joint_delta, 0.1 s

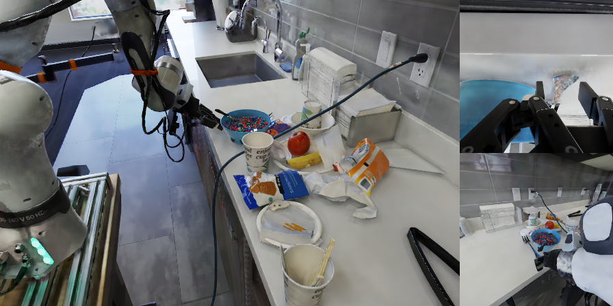R joints 52 42 2 -112 -101 138 144, 465 464 22, 77 -3 -63, 3 100 -2, 42. Camera 300 -542 560, 16 82 -55, 97 -22 -5

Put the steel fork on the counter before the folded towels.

R493521499523494515504495
